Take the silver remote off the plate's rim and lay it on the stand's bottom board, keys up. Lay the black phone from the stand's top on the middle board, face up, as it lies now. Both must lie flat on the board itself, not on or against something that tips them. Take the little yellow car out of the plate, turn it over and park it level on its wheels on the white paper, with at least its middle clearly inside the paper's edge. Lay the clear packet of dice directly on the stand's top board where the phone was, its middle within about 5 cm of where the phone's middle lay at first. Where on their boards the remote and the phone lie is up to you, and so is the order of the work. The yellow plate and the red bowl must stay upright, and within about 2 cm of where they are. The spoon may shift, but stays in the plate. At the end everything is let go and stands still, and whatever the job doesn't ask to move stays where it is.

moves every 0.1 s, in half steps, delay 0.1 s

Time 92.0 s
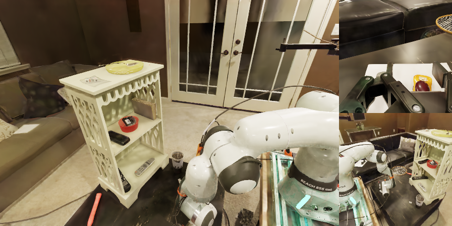C530 R484730308430526433431501572062e542594343

R500496500
R500496500
hold
hold
hold
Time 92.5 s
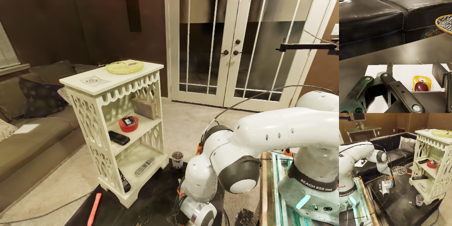C530 R483729308430526433431501572062e542593343

hold
hold
hold
R500460500
R502418501
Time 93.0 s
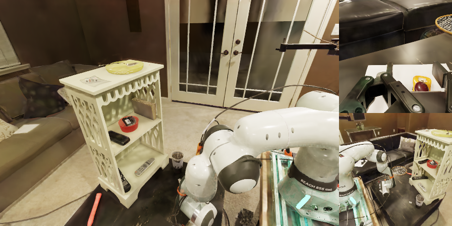C530 R484729308430526433431501572062e542591343

R511382509
R520358517
R532346528e479348525
R541344536e487346532
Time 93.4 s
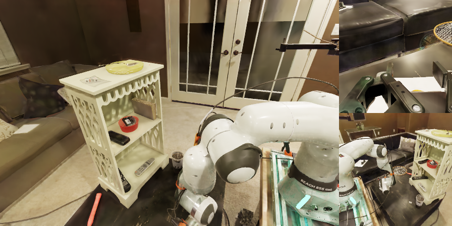C530 R484717309431527433431503572062e539580343

R534382532
R523420524500502507500
R513456513500502507500
R507478507499502509500
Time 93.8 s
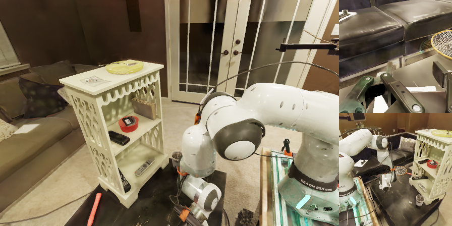C530 R488702313432529433431504572062e538564345

R502488504499500509500
R498490503501500510500
R494494506500500507500
R494496506
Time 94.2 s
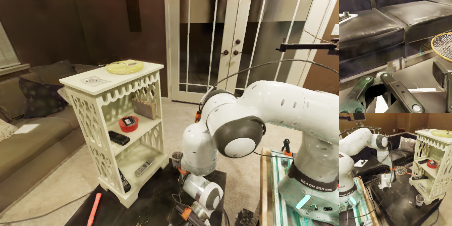C530 R489700313431527433431503572062e538562346

R497500505
hold
hold
R499504497
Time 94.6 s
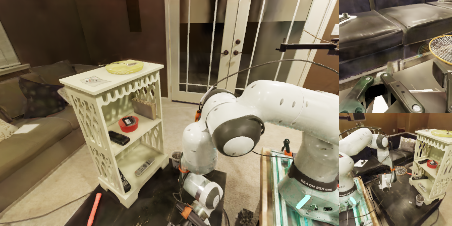C530 R489699314431526433431501572062e538562347

R499504497
R499504497
R499504497
R499504497
R499504497
R499504497
R498504499
R497502498
R498502499
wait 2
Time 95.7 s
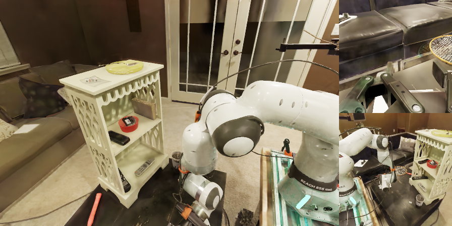C530 R489699313431526433431502572062e538563347

hold
hold
hold
hold
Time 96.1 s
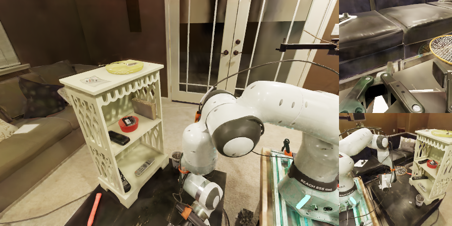C530 R489699313431526433431502572062e538563347

hold
hold
hold
hold
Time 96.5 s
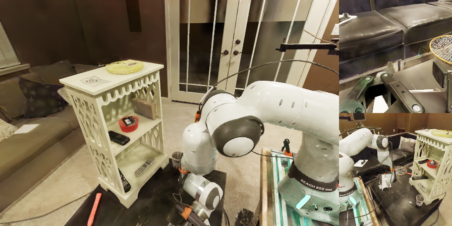C530 R489699313431526433431502572062e538563347

hold
hold
hold
hold
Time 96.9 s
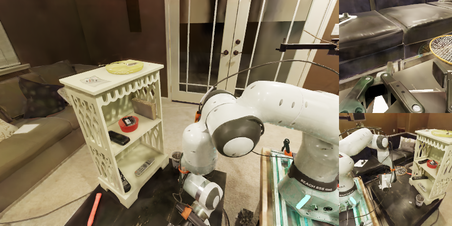C530 R489699313431526433431502572062e538563347

done
